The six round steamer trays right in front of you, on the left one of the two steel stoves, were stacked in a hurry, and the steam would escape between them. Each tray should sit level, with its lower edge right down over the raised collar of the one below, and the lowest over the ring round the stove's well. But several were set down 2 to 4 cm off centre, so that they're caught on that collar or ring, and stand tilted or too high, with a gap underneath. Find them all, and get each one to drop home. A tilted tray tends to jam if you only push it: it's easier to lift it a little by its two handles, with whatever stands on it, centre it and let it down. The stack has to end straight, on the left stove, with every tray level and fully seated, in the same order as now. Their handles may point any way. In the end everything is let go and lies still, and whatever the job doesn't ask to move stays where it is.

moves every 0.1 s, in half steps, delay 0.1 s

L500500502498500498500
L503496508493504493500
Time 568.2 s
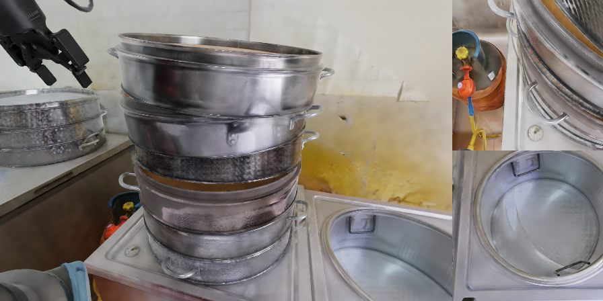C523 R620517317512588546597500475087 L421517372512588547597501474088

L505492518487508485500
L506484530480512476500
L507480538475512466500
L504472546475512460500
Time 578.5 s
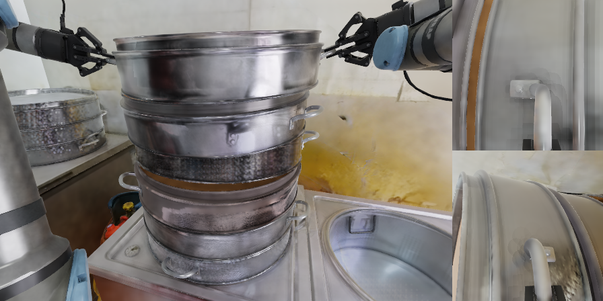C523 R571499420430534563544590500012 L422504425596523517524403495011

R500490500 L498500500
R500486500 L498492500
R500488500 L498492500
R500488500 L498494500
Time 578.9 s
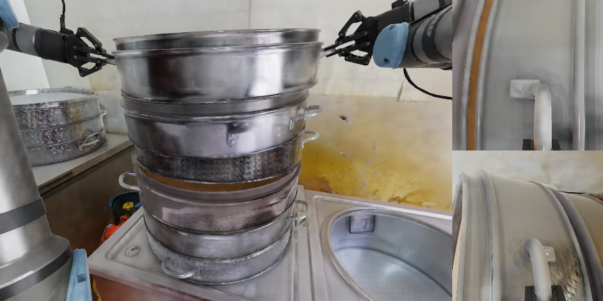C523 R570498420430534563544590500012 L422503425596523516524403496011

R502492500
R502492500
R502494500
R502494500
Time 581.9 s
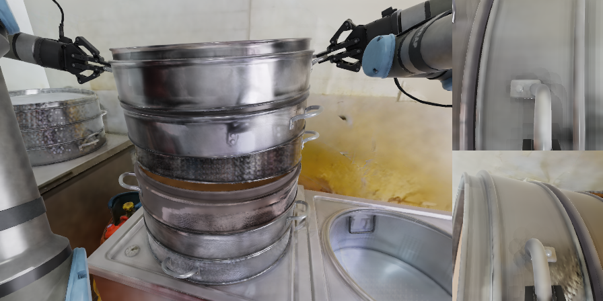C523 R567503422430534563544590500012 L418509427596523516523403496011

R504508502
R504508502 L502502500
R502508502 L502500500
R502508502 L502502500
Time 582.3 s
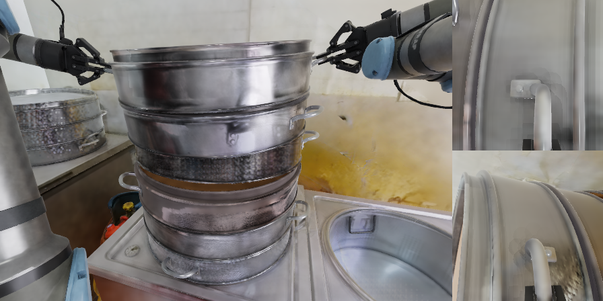C523 R567504422430534563544590500012 L418511427596523516523403496011

R502508502
R502508502 L502500500
R504508502 L502500500
R504508502
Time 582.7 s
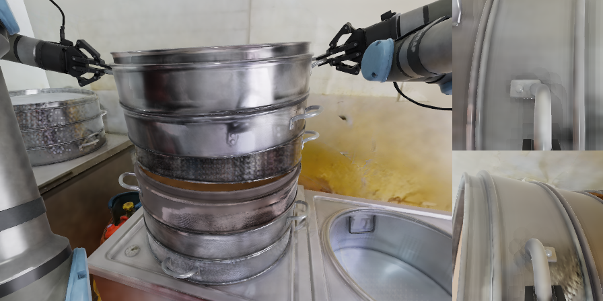C523 R567505422430534563544590500012 L418511427596523516523403496011

R502506502
R502504500
R502504500
R502504500
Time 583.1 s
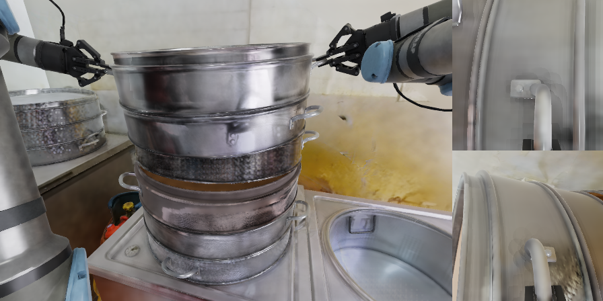C523 R567505422430534563544590500012 L418511427596523516524403496011

hold
hold
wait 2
R502500500500500500531 L500500500500500500533
R502500500500500500531 L500500500500500500533
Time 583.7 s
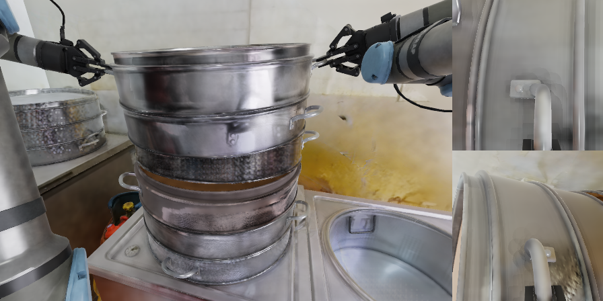C523 R567506422430534563544590500012 L419511427596523516524403495011

R502500500500500500531 L498500500500500500533
R498500500498500500521 L498502498500500500520
R505494494498500500509 L488496497500500500508
R513486487 L480488496
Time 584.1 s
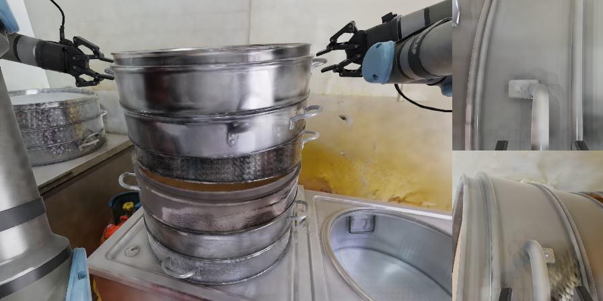C523 R567505422431534563544590500043 L418511427596523516524403495044

R518480480 L472482496
R520482480 L472484496
R520482480 L472484496
R519484482 L474486496
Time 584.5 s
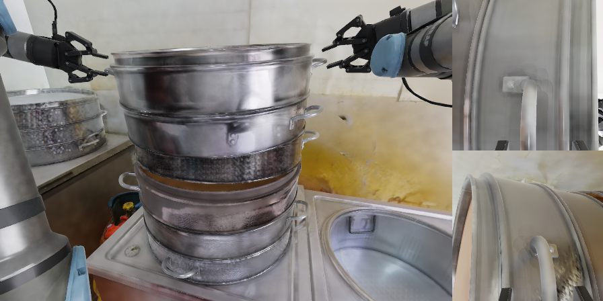C523 R571502419430534563544590500043 L413507426596523517524403495044

R519484482 L474486498
R519484482 L474486498
R520482480 L472484496
R520482480 L472484496
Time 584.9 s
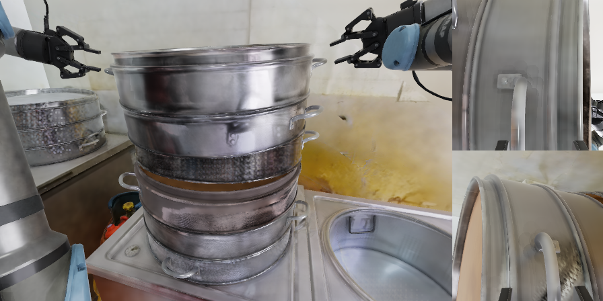C523 R574499416430534563544590500043 L409504425596523517524403495044

R520482480 L472484496
R519484482 L474486498
R511490489 L482492498
R504496496 L492500501
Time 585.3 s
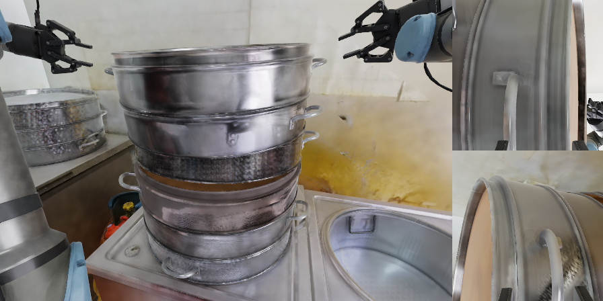C523 R577496413431534563544590500043 L404501425596523517524403495044

hold
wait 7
L501504506
L504520524502500504500
L508540549507500509500
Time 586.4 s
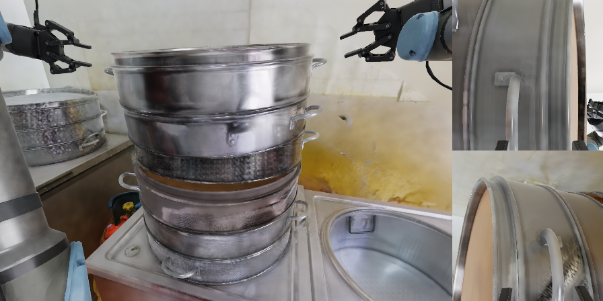C523 R577496413430534563544590500043 L404502426596523516524403495044

L514558573511500513500
L522570593515500515500
L531576604517500515500
L539576611521500514500
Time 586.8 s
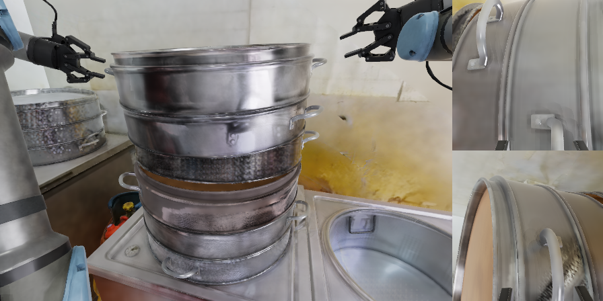C523 R577496413430534563544590500043 L408514442593530519533407486044

L547570610521500512500
L553562604521502510500
L556552592519502508500
L551540576519502506500
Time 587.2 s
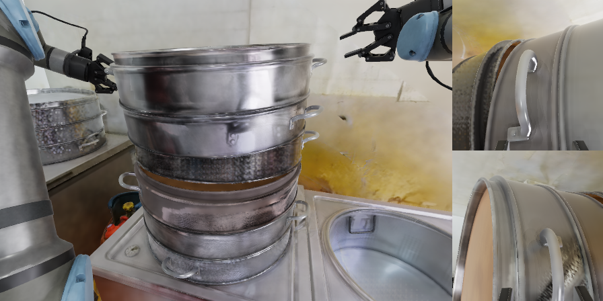C523 R577496413430534563544590500043 L417526461591534522539412473044

L543528557514500505500
L527518536508500501500
L513508515
L502502504
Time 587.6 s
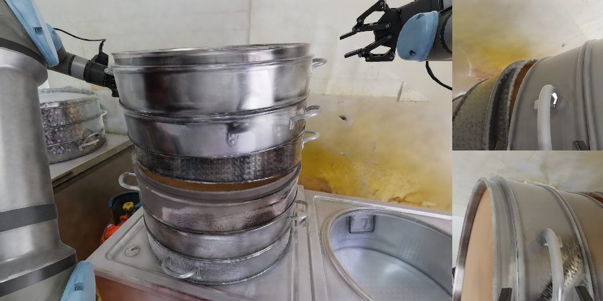C523 R577496413430534563544590500043 L423530469591534524541415468044

hold
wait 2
R498508494
R486528477498500504500
R472556452495502508500
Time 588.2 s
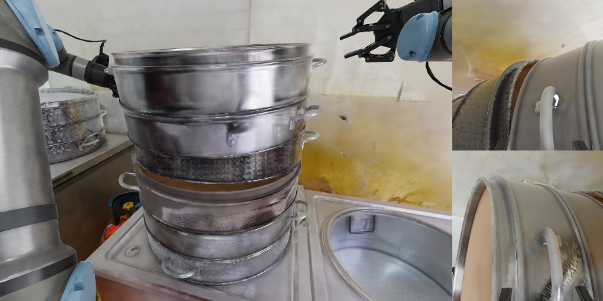C523 R577497412430534563544590499043 L423530469591534525541415468044

R458580425493504513500
R452594402491506515500
R450598384489506515500
R455596375489506515500
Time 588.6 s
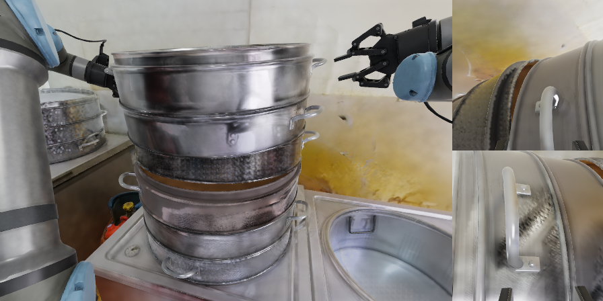C523 R569513395429532563535593493043 L423530469591534525541415468044

R462584379491504513500
R471568398493504513500
R482542431495502508500
R491520469
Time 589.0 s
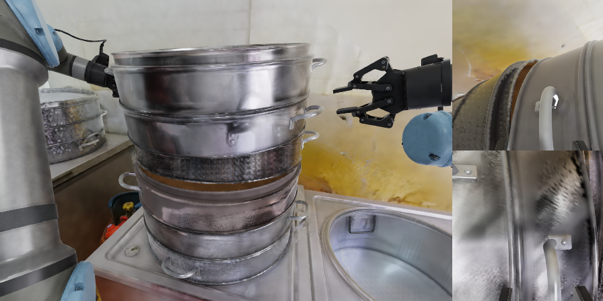C523 R563526376429529564528595487043 L423530469591534525541415468044

R497504492
hold
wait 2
R493504509 L510502503
R483508515 L522506504
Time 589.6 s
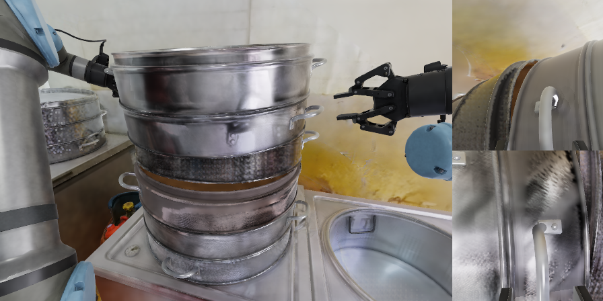C523 R562527375429529564528595487043 L423530469591534525541415467044

R478512522 L531508507
R478512522 L533508505
R483508517 L522506504
R483508517 L524508504
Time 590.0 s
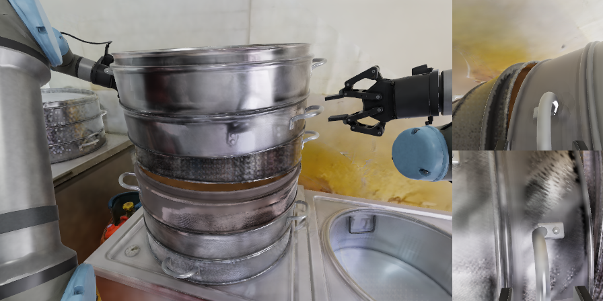C523 R559529378429529564528595487043 L428531470591534525541415467044

R481510518 L525506506
R478512522 L531508507
R478510520 L529506506
R483508517 L524506504
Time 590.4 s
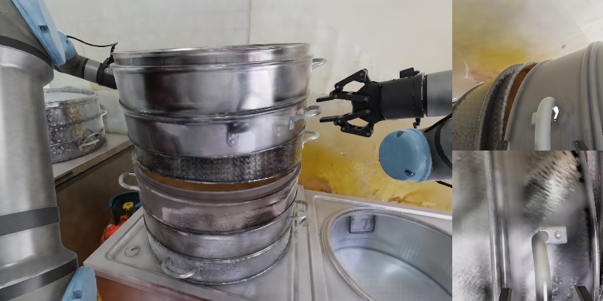C523 R555530381429529564528595487043 L432532471591534525541415467044

R491506511500500500491 L514504501500500500491
R498502504500500500491 L504502500500500500491
R500500502500500500484 L500500500500500500484
R500500500500500500492 L500500500500500500492
